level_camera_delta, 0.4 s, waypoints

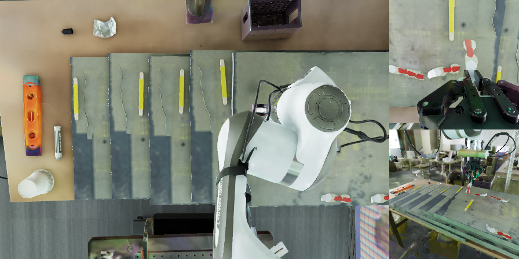R 200 847 -7, 1 100 -2, -100 1 -1, 14. Camera 1046, 1 100 -6, 100 -1 0

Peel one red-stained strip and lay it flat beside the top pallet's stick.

R535500425501499501486
